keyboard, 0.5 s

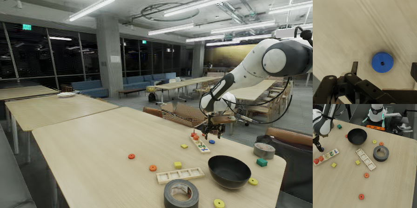R 355 478 885, 0 100 0, -99 0 -11, 79. Camera 508, 0 26 96, 100 1 0

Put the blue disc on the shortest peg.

> f11 x1
